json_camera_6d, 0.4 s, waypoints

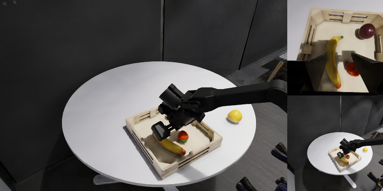R 101 135 733, -25 47 85, 82 -36 45, 62. Camera 600, -4 -82 -57
{"arm": {"position": [0.101, 0.135, 0.733], "rotation": [-0.513, -0.807, 0.294, 0.820, -0.359, 0.445], "gripper": 0.062}}

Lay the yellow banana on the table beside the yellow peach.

{"arm": {"position": [0.095, 0.160, 0.705], "rotation": [-0.460, -0.783, 0.419, 0.858, -0.271, 0.436], "gripper": 0.063}}
